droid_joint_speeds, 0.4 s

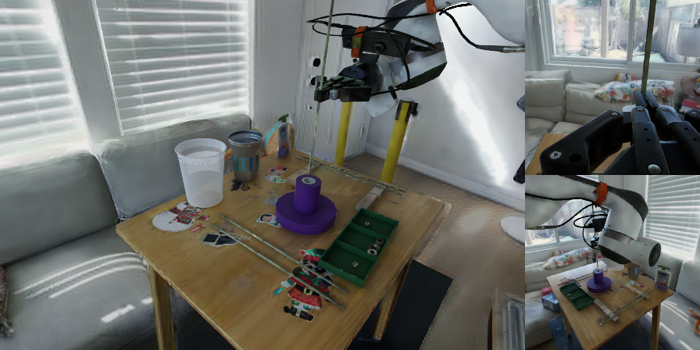R joints 22 11 -59 -110 86 67 59, 558 -29 281, 25 97 -2, 97 -25 3, 5. Camera 380 534 424, 41 -77 -48, -88 -48 2

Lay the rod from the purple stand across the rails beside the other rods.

[0.02, 0.02, -0.02, 0.01, 0.01, -0.01, 0.00, 1.00]
